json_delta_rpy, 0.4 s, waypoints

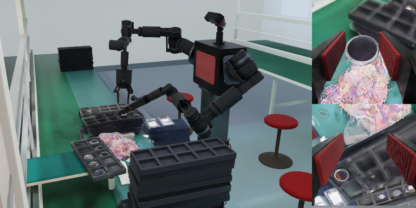R 459 -241 267, 7 -1 -100, 92 -39 6, 55. L 493 -117 252, 54 -65 -54, -76 -64 0, 44. Camera 938 1675 970, -32 -88 -34, -94 34 0

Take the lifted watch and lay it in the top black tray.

{"right": {"position": {"x": 49.2, "y": 101.3, "z": 23.2}, "rotation": {"roll": 1.4, "pitch": 1.3, "yaw": -22.1}, "grip": 0.65}, "left": {"position": {"x": 0.0, "y": 0.1, "z": -0.1}, "rotation": {"roll": 0.0, "pitch": 0.0, "yaw": -0.1}, "grip": 0.45}}
